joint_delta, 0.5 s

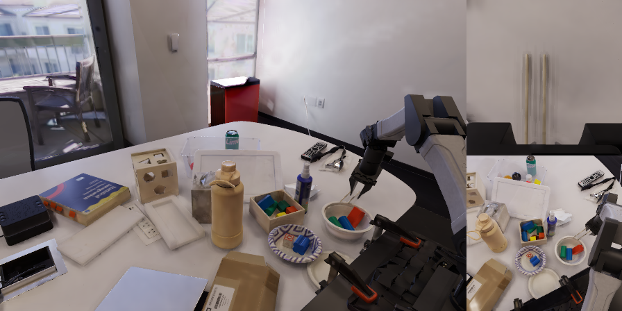R joints -47 157 120 -37 0 34, 376 -371 55, 18 -21 -96, -97 -17 -15, 23. Camera 35 516 625, 66 -60 -45, -66 -75 2

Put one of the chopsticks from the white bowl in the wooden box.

R500533529508500500501
